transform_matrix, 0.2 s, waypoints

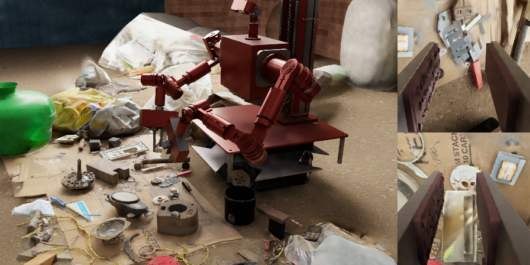R 432 -14 189, 17 30 -94, -98 0 -18, 19. L 404 80 192, 5 -63 -78, -1 -78 63, 28. Camera 866 1674 898, -33 -88 -34, -94 35 0
right matrix: 0.050 -0.984 0.171 0.432 -0.953 0.004 0.304 -0.014 -0.300 -0.178 -0.937 0.189; gripper: 0.019
left matrix: 0.999 -0.008 0.051 0.404 0.026 -0.778 -0.628 0.080 0.045 0.628 -0.777 0.192; gripper: 0.028

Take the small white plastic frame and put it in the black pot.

right matrix: 0.049 -0.984 0.172 0.432 -0.953 0.005 0.302 -0.014 -0.298 -0.179 -0.938 0.189; gripper: 0.000
left matrix: 0.985 -0.125 0.116 0.425 -0.005 -0.701 -0.713 0.032 0.171 0.702 -0.691 0.220; gripper: 0.027
